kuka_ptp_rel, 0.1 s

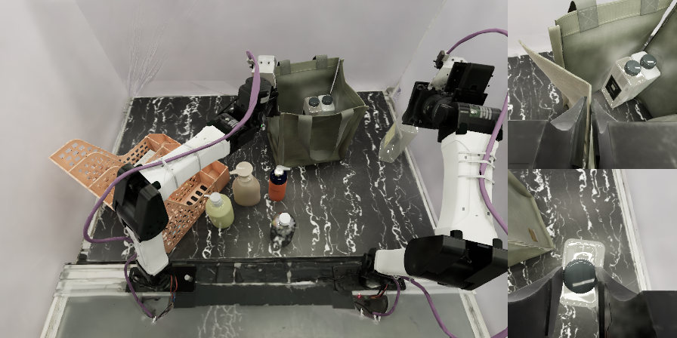R joints -16 78 92 -50 -3 -2, 351 -397 309, 78 -17 -60, -21 -98 0, 33. L joints -42 106 96 -5 -21 -16, 451 -35 289, 92 -33 -22, -30 -94 16, 3. Camera -125 10 846, 51 2 -86, 0 -100 -2

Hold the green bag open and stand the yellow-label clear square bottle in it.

R: PTP_REL {A1 0.86, A2 -0.34, A3 4.13, A4 -3.46, A5 -0.75, A6 -0.17}
R: GRIP(0.0)
L: GRIP(0.0)
